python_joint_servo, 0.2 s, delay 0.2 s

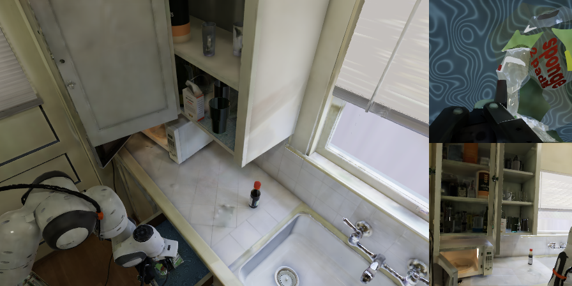R joints -24 33 5 -146 16 188 -20, 424 -178 -104, 15 -5 -99, 31 95 0, 58. Camera 107 -622 1098, 63 39 -68, 53 -85 0
arm.servo_j([-0.427, 0.568, 0.083, -2.541, 0.284, 3.282, -0.345])
arm.gripper.move(0.058)

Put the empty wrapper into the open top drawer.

arm.servo_j([-0.469, 0.680, 0.118, -2.477, 0.271, 3.353, -0.352])
arm.gripper.move(0.018)
